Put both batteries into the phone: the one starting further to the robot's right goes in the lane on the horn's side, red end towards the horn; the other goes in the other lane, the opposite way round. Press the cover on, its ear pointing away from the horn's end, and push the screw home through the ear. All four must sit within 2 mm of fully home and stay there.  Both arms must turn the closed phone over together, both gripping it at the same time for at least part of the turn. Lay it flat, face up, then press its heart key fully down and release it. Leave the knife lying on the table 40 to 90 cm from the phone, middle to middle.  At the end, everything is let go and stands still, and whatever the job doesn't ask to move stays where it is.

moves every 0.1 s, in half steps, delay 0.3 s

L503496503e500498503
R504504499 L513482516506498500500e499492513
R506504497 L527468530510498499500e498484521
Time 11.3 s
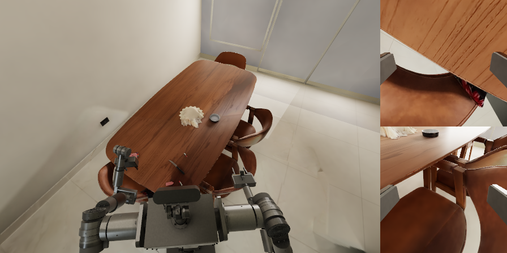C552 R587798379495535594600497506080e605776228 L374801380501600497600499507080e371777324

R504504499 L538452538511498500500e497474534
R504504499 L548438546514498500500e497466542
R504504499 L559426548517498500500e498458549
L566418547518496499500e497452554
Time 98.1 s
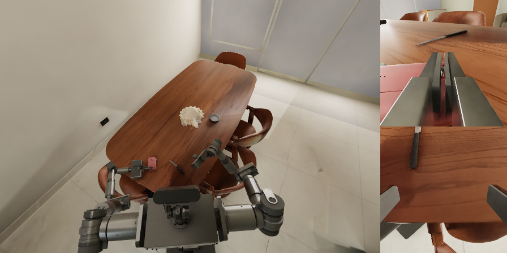C552 R503781384470592524562500578079e579767350 L410814389598512514513504401002e361783307

L500500500500500500507
hold
hold
hold
hold
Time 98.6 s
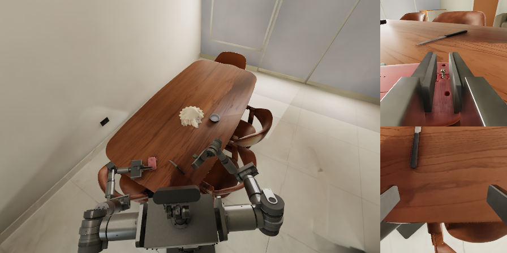C552 R503781384470592524562500578079e579767350 L410814389598512514513504401009e361783307

hold
L500494500
L500488500
L503486506500500500517
L506486511500500500517
L506490509
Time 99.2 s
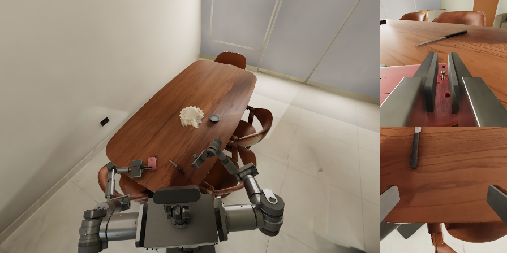C552 R503781384470592524562500578079e579767350 L410813389598512514513504401008e361783307

L503496503
hold
hold
L500500500500500500475
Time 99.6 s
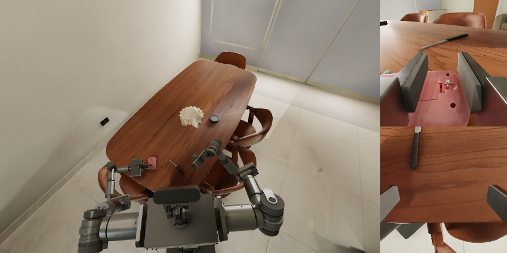C552 R503781384470592524562500578079e579767350 L411811390598512514513504401025e361783307

L500500500500500500475
L500500500500500500495
hold
hold
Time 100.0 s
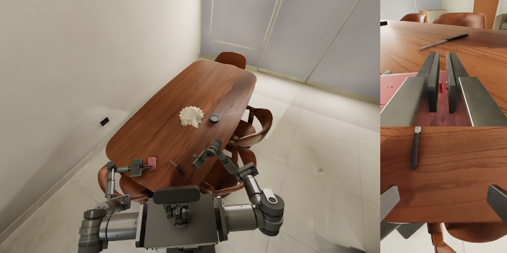C552 R503781384470592524562500578079e579767350 L411811390598512514513504401003e361783307

hold
L501502501
L504504504
L503508503
L501510501
L500512500
L500512500
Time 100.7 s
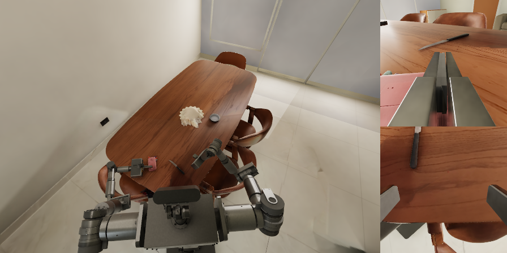C552 R503781384470592524562500578079e579767350 L411811390598512514513504401000e361783308

L500512500
L500512500
L500506500
hold
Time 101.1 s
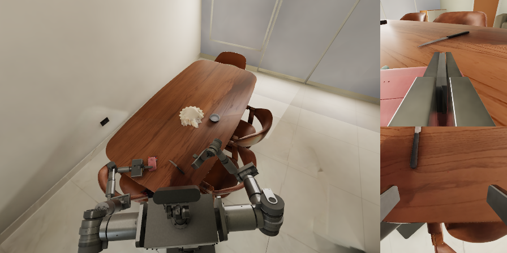C552 R503781384470592524562500578079e579767350 L411814390598512514513504401000e361783308

L500490500
L500478500
L487468499500500500540
L473462496500500500540
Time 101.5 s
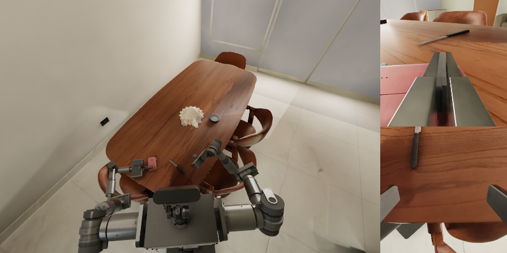C552 R503781384470592524562500578079e579767350 L411814391598512514513504401000e361783309

L480478497501500501540
L492496500501500501540
L500502500500500500527
L500502500500500500506
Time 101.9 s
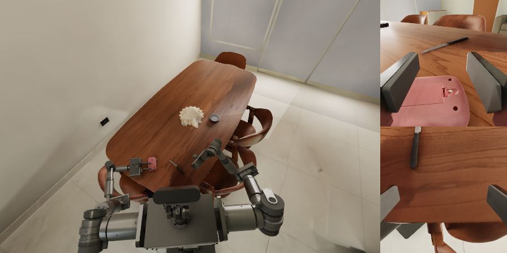C552 R503781384470592524562500578079e579767350 L409808391598512514514504401046e360783307

hold
hold
R500502500496502501500e500500500
R501508501487508504500e500502497
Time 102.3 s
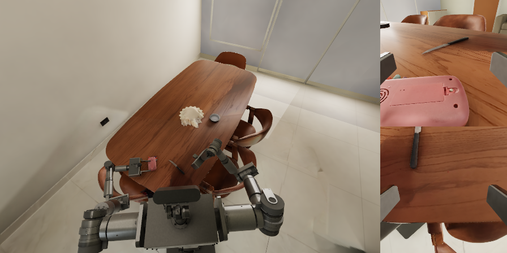C552 R503781384470592524562500578079e579767350 L408807391598512514514504401080e360783307

R503514503473516510500e500506494
R506518503459526515500e503508492
R506520503449532520500e503510489
R506520503440536525500e504512487
R507516501432542528500e506514486
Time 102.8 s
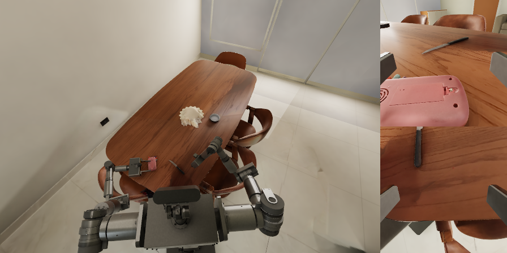C552 R503784384467593513568515572079e579767349 L408807391598512514514504401080e360783307

R507510501425544529500e504512484
R507502507419544532500e504512484
R510494510418542533500e506512486
R514488514421540533500e507512484
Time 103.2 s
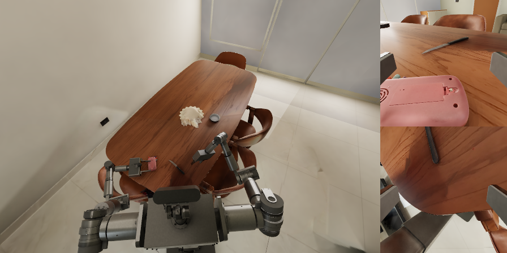C552 R503787384448584482577554533079e580770346 L408807391598512514514504401080e360783307

R518486521422538535500e507512484
R522486526425534535500e507512484
R525486528431530532500e506510486
R525488528440524528500e506508489
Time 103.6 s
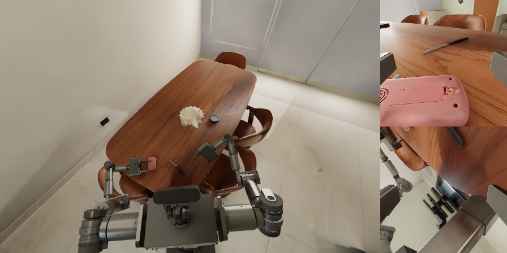C552 R505784387422549461561573470079e581772344 L408807391598512514514504401080e360783307

R524492524453520524500e504508490
R521496519465514518500e503506492
R513498510480508511500e504502496
R506500506493502504500e501500499
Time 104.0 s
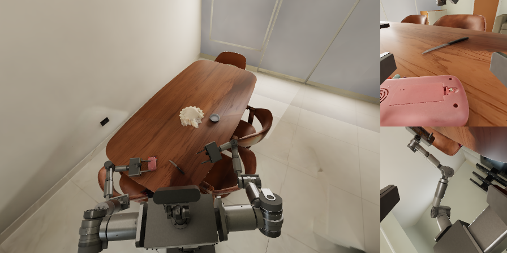C552 R510781393407511465535558427079e582774341 L408807391598512514514504401080e360783307

hold
hold
hold
hold
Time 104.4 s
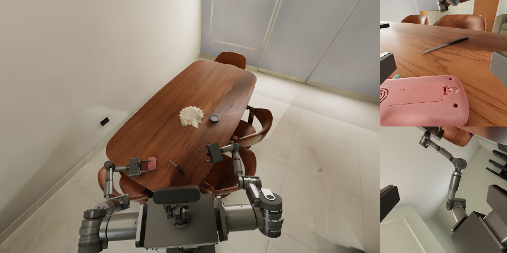C552 R512781395405500469527550418079e582774340 L408807391598512514514504401080e360783307

L506500500499502501500e500500503
L518502499496508510500e501494513
L535502496490518521500e504488527
L547500496489524531500e505482542
L552500499490528541500e507476552
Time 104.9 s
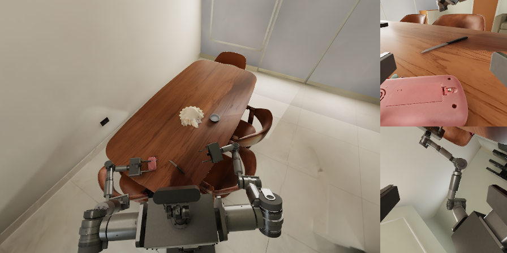C552 R512781395405500469527550418079e582774340 L409808390598514512512503401080e360782308

L549498505491528551500e508468562
L541490513494522559500e510462567
L532482521501516564500e514458568
L524470535510510567500e517452571
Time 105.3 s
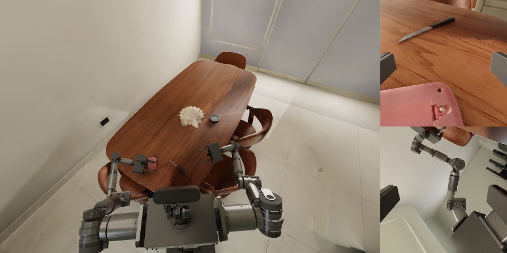C552 R512781395405500469527550418079e582774340 L418810389591541492495493400080e361778317

L518456547518504567500e518446572
L515440555527498561500e519444568
L517424559534492554500e519444562
L518414558538488547500e519444557
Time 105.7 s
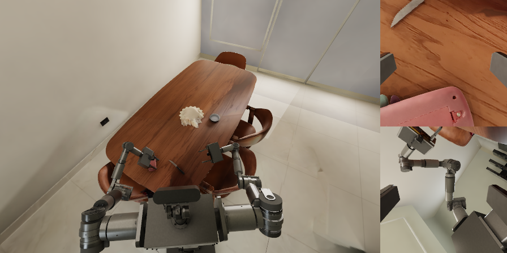C552 R512781395405500469527550418079e582774340 L423807394559580486491489401080e363769331

L524410550539488537500e521448550
L527414541538488527500e518454541
L524424533532490519500e515460533
L518440521524494513500e513470524
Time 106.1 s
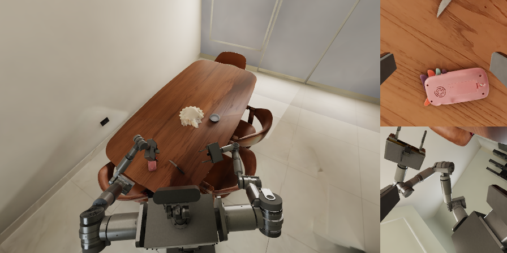C552 R512781395405500469527550418079e582774340 L425791407523597511500512401080e367758344

L513464510514498506500e507482513
L508486503e501494504
L503496500
hold
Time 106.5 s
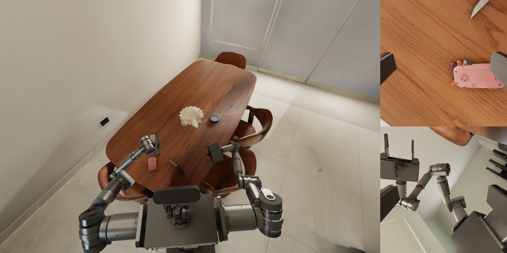C552 R512781395405500469527550418079e582774340 L429777413509594533504532405080e370751350

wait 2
L499504501501496499500e500504497
L499514504501490496500e501516490
L500528506504482493500e503530480
L499542504507472487500e503546469
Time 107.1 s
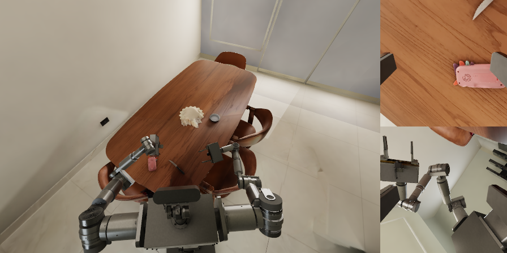C552 R512781395405500469527550418079e582774340 L430776413508594534505534406080e370751350

L496554504507464484500e503560458
L493564501509458483500e505568448
L490570496511454480500e505574434
L486572489513452476500e505580422
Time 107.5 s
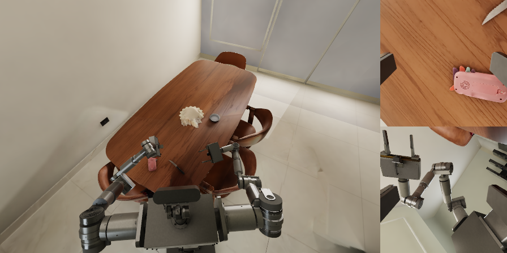C552 R512781395405500469527550418079e582774340 L429782415508591541524538411080e371758345

L482572482513450473500e505580411
L480570474516448473500e506576404
L476566467516448473500e508572397
L472560457516450473500e509566390
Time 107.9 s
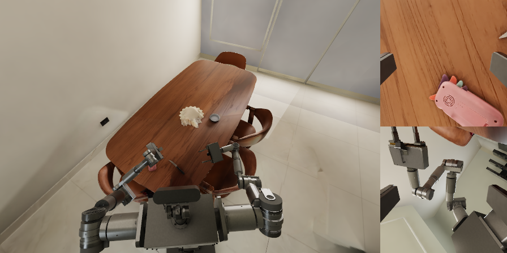C552 R512781395405500469527550418079e582774340 L426795416505584553561539431080e372773331

L471552450517452472500e509558384
L469544446519456473500e506548381
L471536442519460473500e506540384
L472528440517464475500e506530390
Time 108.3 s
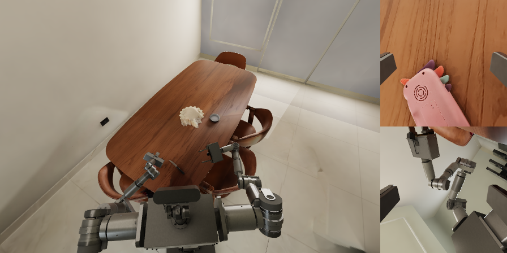C552 R512781395405500469527550418079e582774340 L420805410498575567590531468080e373787310

L472520440516468479500e508522397
L476514445516474482500e506514407
L482510450513480485500e505508419
L483506457509484489500e506504435
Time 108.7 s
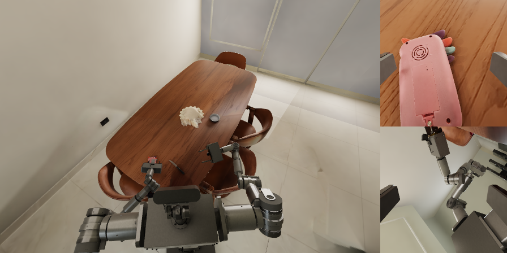C552 R512781395405500469527550418079e582774340 L414810400490564576599514502080e375794287

L489504469507488490500e503502452
L494504480503494494500e500500472
L497504491e500500489
hold
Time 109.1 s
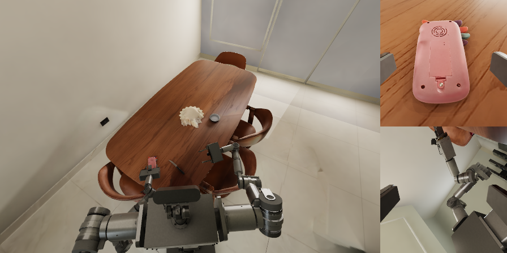C552 R512781395405500469527550418079e582774340 L410810391485557581598501517080e376796272

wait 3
L500516511e499500499
L496550530e494498503
L491558531e493498504
L491530514e494500500
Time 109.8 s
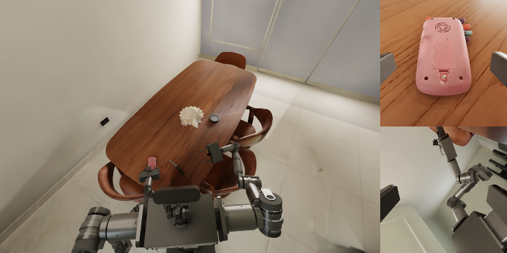C552 R512781395405500469527550418079e582774340 L409811390485557581598500519080e376796269

L497506503
hold
hold
hold
